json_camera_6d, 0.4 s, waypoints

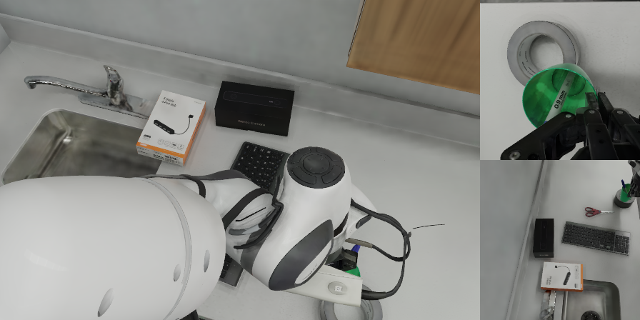R 147 203 767, 16 58 80, -95 -12 28, 4. Camera 911, 0 -54 -84
{"arm": {"position": [0.147, 0.203, 0.767], "rotation": [-0.263, 0.808, -0.528, -0.951, -0.124, 0.284], "gripper": 0.004}}

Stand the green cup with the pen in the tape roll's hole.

{"arm": {"position": [0.172, 0.228, 0.754], "rotation": [-0.258, 0.814, -0.520, -0.955, -0.134, 0.265], "gripper": 0.000}}
